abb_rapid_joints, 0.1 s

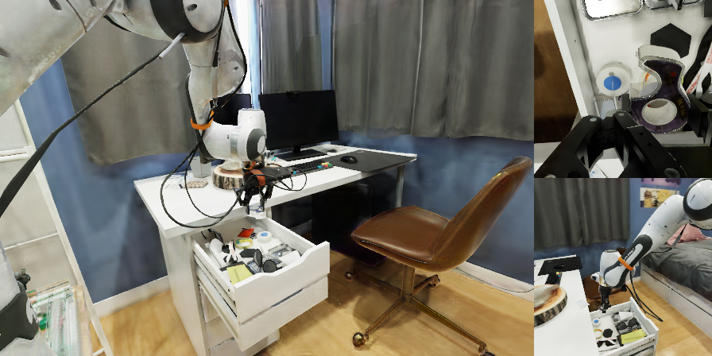R joints 4 47 23 -102 -20 152 -41, 601 324 13, 6 15 -99, -98 19 -3, 48. Camera 138 -388 369, 57 77 -28, 79 -61 -6
MoveAbsJ [4.4,46.7,23.3,-101.6,-20.0,152.1,-40.6], vmax, fine, tool0;
g_MoveTo 48.2;

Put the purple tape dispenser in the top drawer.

MoveAbsJ [6.4,53.5,20.6,-98.3,-22.6,157.8,-40.8], vmax, fine, tool0;
g_MoveTo 28.8;
